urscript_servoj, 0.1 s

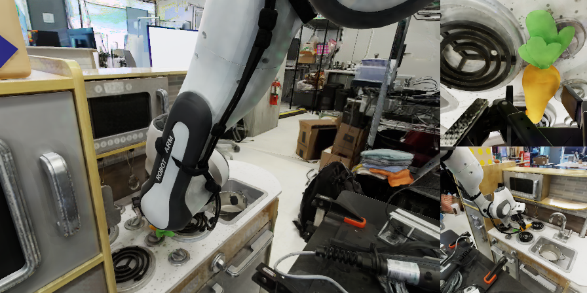R joints 26 70 -19 -91 14 179 30, 722 64 110, 40 -15 -90, 37 93 0, 59. Camera 231 397 542, 60 -72 -36, -76 -65 4
servoj([0.4497, 1.2260, -0.3343, -1.5821, 0.2390, 3.1327, 0.5241])
rq_move(86)

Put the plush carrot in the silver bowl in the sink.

servoj([0.4344, 1.3212, -0.3393, -1.4551, 0.2380, 3.1042, 0.5341])
rq_move(88)
